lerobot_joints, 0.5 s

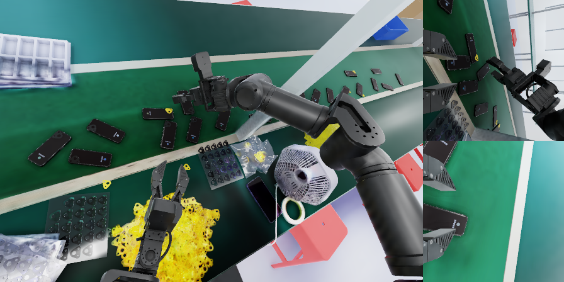R joints -86 -25 104 -55 -115 31 -23, 700 -150 46, 55 11 -83, 19 -98 0, 67. L joints 13 22 -22 -138 12 42 0, 427 4 109, 79 -51 -34, -54 -84 0, 42. Camera 297 162 691, 26 -46 -85, -38 -86 34
{"right_j1.pos": -86.0, "right_j2.pos": -24.8, "right_j3.pos": 104.5, "right_j4.pos": -55.5, "right_j5.pos": -115.3, "right_j6.pos": 31.1, "right_j7.pos": -22.8, "right_grip.pos": 62, "left_j1.pos": 12.6, "left_j2.pos": 21.5, "left_j3.pos": -22.3, "left_j4.pos": -137.7, "left_j5.pos": 12.4, "left_j6.pos": 41.9, "left_j7.pos": -0.1, "left_grip.pos": 39}

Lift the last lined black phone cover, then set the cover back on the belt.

{"right_j1.pos": -88.6, "right_j2.pos": -27.3, "right_j3.pos": 107.5, "right_j4.pos": -61.0, "right_j5.pos": -106.7, "right_j6.pos": 31.4, "right_j7.pos": -10.6, "right_grip.pos": 62, "left_j1.pos": 9.9, "left_j2.pos": 17.4, "left_j3.pos": -24.9, "left_j4.pos": -133.7, "left_j5.pos": 9.9, "left_j6.pos": 39.7, "left_j7.pos": 3.4, "left_grip.pos": 39}
